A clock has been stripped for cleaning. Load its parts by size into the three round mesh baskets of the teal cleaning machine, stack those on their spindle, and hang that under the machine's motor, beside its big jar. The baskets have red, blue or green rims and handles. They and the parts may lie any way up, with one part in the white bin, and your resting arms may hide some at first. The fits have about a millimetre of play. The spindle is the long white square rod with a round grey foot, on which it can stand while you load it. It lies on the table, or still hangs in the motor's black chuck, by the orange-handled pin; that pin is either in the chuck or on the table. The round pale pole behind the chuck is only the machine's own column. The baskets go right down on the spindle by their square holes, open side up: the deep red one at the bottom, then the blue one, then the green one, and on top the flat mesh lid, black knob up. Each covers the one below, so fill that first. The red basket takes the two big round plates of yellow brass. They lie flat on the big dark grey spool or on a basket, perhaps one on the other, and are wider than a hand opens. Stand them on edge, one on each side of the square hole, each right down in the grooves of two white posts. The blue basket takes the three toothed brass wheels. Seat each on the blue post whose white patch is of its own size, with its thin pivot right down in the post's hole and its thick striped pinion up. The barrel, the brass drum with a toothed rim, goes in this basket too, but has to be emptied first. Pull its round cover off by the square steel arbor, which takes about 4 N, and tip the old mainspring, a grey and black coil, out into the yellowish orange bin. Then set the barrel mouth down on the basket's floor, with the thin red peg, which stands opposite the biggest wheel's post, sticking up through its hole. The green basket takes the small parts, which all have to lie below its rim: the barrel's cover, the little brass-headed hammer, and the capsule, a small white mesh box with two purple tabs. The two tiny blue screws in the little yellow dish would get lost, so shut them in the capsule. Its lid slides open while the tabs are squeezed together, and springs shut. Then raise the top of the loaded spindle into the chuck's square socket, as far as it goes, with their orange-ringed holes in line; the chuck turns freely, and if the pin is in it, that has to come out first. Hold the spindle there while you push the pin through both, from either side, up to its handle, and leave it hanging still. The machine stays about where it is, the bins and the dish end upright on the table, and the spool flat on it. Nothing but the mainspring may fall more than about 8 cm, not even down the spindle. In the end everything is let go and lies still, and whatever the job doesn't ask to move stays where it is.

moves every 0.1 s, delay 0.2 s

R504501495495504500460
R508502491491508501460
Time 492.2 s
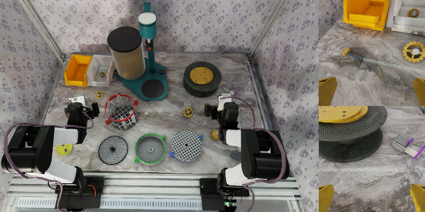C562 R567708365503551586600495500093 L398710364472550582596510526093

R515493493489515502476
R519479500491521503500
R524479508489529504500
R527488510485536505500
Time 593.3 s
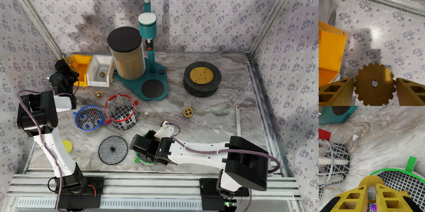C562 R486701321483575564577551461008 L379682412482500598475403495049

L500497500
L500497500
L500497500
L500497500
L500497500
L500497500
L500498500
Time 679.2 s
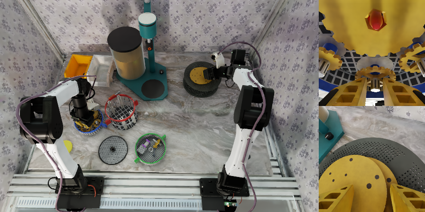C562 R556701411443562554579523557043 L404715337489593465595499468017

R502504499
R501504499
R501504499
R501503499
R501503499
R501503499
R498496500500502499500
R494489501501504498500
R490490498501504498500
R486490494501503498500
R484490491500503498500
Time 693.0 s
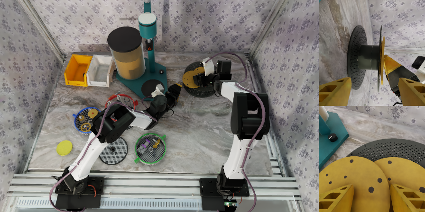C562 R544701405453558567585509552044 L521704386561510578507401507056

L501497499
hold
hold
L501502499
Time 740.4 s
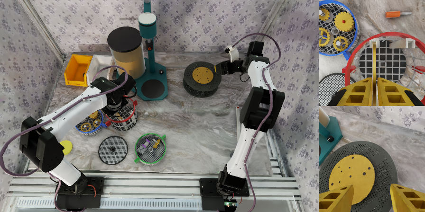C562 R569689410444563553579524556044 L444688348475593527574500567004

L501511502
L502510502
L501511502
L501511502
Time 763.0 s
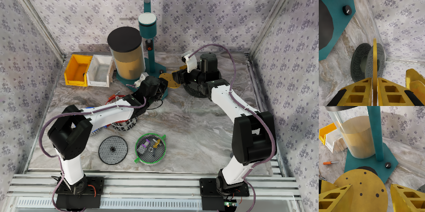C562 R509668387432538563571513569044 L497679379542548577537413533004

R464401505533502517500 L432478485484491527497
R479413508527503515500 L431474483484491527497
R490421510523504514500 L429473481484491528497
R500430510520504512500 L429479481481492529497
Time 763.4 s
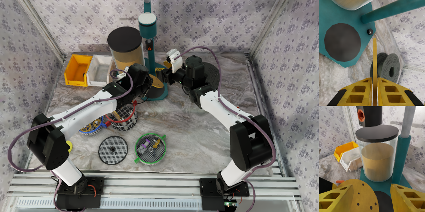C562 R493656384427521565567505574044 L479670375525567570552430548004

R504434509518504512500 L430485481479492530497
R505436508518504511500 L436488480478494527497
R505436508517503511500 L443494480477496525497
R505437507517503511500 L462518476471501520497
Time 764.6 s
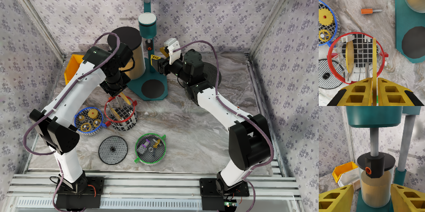C562 R491641387427504569569501573044 L454671358495598517573492568004

R503494498 L498516496492500505497
R502496499 L498515497493500505497
R502499499 L498515498494500505497
L498515498494499505497
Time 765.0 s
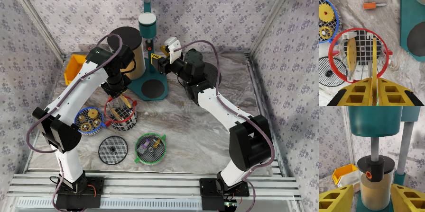C562 R492639387428501569569500572044 L454671357495599516574493567004

L498515498494499505497
R499502500 L498515499494499505497
R499502500 L498512499495499504497
R499502500 L498504500498499503497
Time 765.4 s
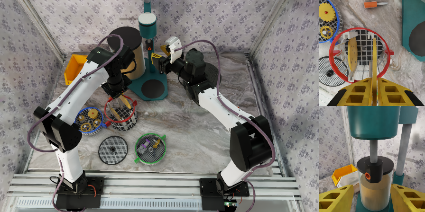C562 R492639387428501569569500572044 L454674357493599512574497567004

R499502500 L498498500
R499502500 L498496500
L498498501
R499502500 L498499501
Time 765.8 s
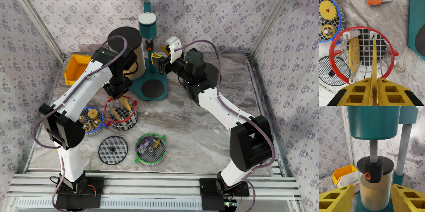C562 R492639387428501569569500572044 L454675357491599509574500567004

L498499501
hold
hold
hold
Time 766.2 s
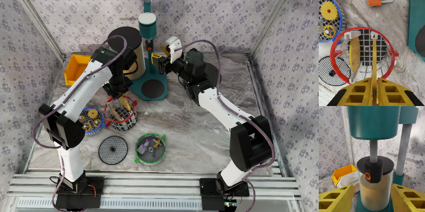C562 R492639387428501569569500572044 L453675357491599510574500568004

hold
R500502500
R500502500
R500502500
R500502500
R500502500
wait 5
L500503501
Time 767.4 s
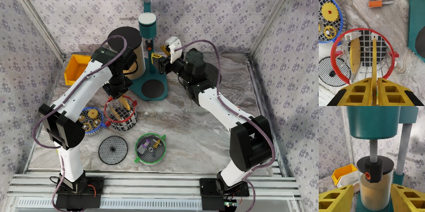C562 R492639387428502569569500572044 L453675357490599510573501568004

L500506501501500499497
L501505501
L502502503502500498497
L503496504504500497497
L503496504504500497497
L503496503503500497497
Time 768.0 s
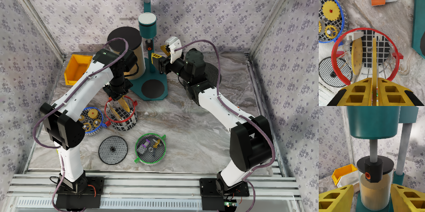C562 R492639387428502569569500572044 L452677356489599508573503568004

L503495503503500497497
L502496503503500497497
L502496502503500498497
L502496502502500498497
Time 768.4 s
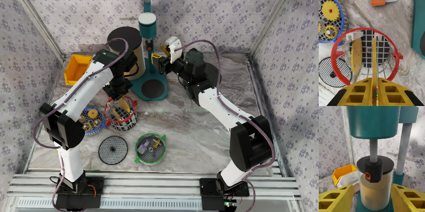C562 R492639387428502569569500572044 L452677356489599508573503568004

L503496502
L501496501
L502496501
L502496501
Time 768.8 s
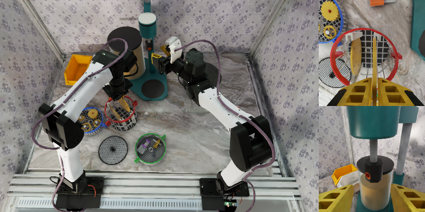C562 R492639387428502569569500572044 L453677356490599509573501568004

L502496501
L502496501
L501497501
L501498500
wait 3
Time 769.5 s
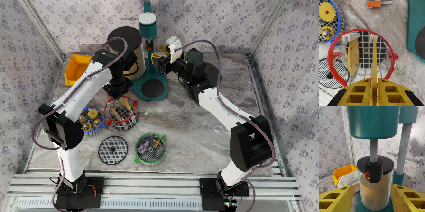C562 R492639387428502569569500572044 L453676357491599511573499568004

L499500498
L499500498
hold
L499500498
L499500498
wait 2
L499501498
L500501498500501500497
L500502498
L499503497
L499505498
L500507498
L500508499
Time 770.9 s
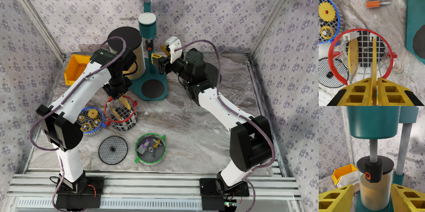C562 R492639387428502569569500572044 L453675357492599512573497568004

L500509499
L500509499
L501507501
L502503503
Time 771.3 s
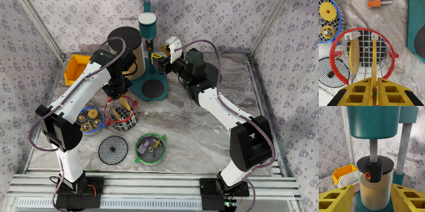C562 R492639387428502569569500572044 L453676356491599511573499568004

L503502503
L502502502
L501502501
hold
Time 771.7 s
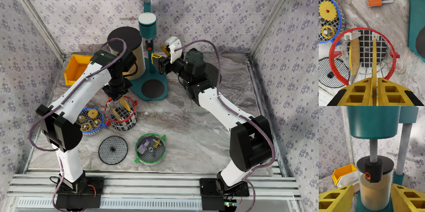C562 R492639387428502569569500572044 L453677357491599511573499568004

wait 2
L501501501
L501502501
L501504501
L501506501499501501497
L501506500
L501506500
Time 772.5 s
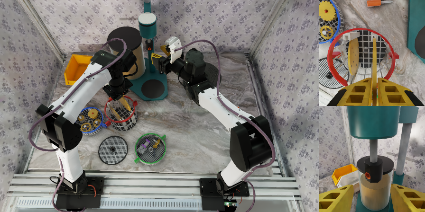C562 R492639387428502569569500572044 L453677357491599512573498568004

L501505500
L501504500
L501503500
L501502500
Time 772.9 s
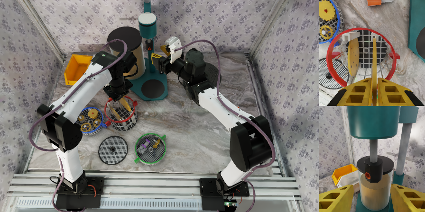C562 R492639387428502569569500572044 L453678357491599511573499568004

L501502500
L500502501
L500502501
L500502501
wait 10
L501502503501500500497
L502503505502501499497
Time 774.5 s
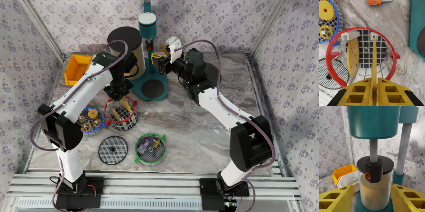C562 R492639387428502569569500572044 L453679357491599511574500567004

L502503504
L501506503
L501508503
L501509503
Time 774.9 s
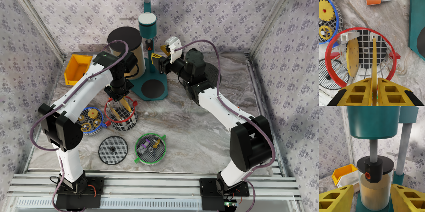C562 R492639387428502569569500572044 L454679357491599511574500567004

L501506502
L501506502
L501506502
L501506502
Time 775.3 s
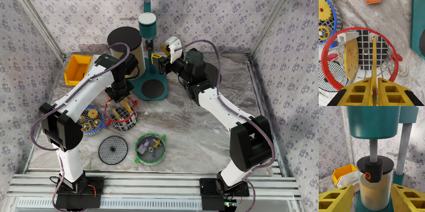C562 R492639387428502569569500572044 L454682357491599510575500566004

L500503502
L500503501
L500504501
L500505501
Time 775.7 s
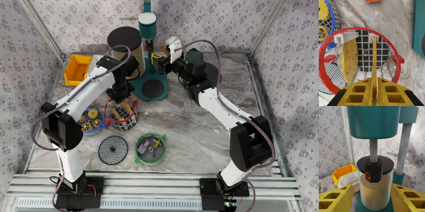C562 R492639387428502569569500572044 L454685357490599510575501566004

L500501501502499498497
L500500501503499498497
L500501501503499498497
L500503501503499498497
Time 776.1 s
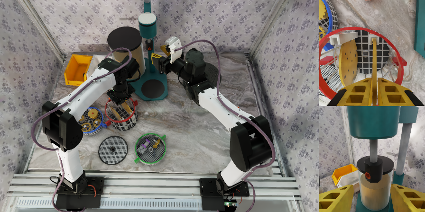C562 R492639387428502569569500572044 L454688357490599509575501566004

L500499501503499498497
L500499501503499498497
L500499500503499498497
L500502500503499498497
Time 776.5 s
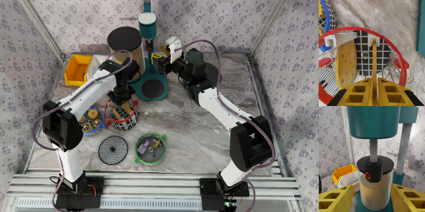C562 R492639387428502569569500572044 L454691357490599509575501566004

L500499500503499498497
L500498501503499498497
L500498501503499498497
L500501500503499498497
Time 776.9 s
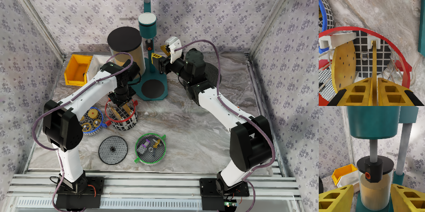C562 R492639387428502569569500572044 L454693357490599509575501566004

L500499500503499498497
L500499500502499498497
L500499500502499498497
L499502499
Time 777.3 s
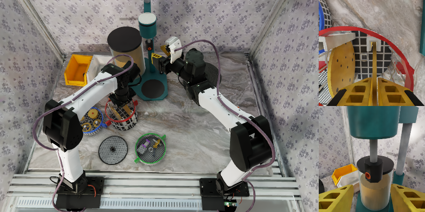C562 R492639387428502569569500572044 L454695358490599509575501566004

L499504499
hold
L500501500
L500502499
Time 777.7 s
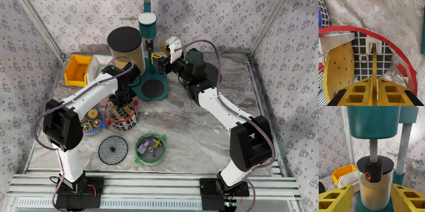C562 R492639387428502569569500572044 L454697358490599510575501566004

L499502499
L499501499
L499502498501499499497
L498503496
